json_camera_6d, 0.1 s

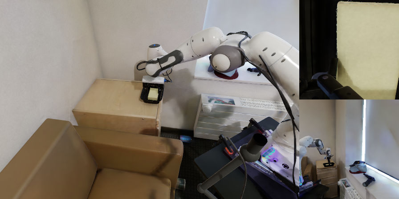R 23 -54 1210, -1 75 67, -99 -12 11, 79. Camera 776, 0 -76 -65
{"arm": {"position": [0.023, -0.054, 1.210], "rotation": [-0.161, 0.655, -0.738, -0.987, -0.117, 0.111], "gripper": 0.079}}

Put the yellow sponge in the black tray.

{"arm": {"position": [0.029, -0.113, 1.152], "rotation": [-0.161, 0.650, -0.743, -0.987, -0.106, 0.122], "gripper": 0.079}}
